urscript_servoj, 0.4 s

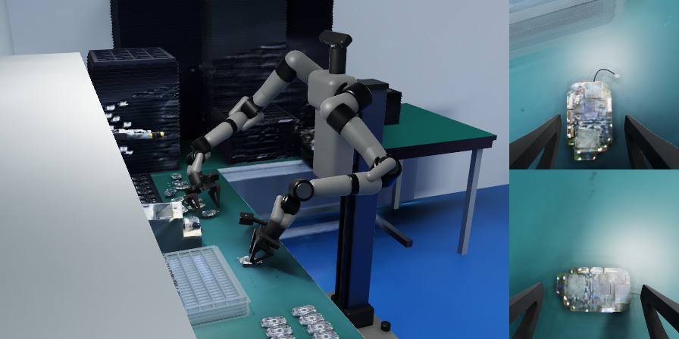R joints -34 25 -45 -73 -11 -5 -73, 465 -38 32, -21 53 -82, 93 36 0, 82. L joints 19 55 16 -121 34 53 -21, 437 343 28, 53 -20 -82, -34 -94 1, 53. Camera 950 1680 829, -34 -88 -34, -93 36 0
servoj([-0.5912, 0.4371, -0.7792, -1.2755, -0.1962, -0.0791, -1.2734]) # right
rq_move(23) # right
servoj([0.3293, 0.9575, 0.2753, -2.1109, 0.5959, 0.9259, -0.3662]) # left
rq_move(105) # left

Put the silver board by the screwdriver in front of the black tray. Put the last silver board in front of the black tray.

servoj([-0.5788, 0.4121, -0.7767, -1.2483, -0.2137, -0.0890, -1.2672]) # right
rq_move(18) # right
servoj([0.2987, 0.9372, 0.2351, -2.0756, 0.5706, 0.9075, -0.3542]) # left
rq_move(101) # left
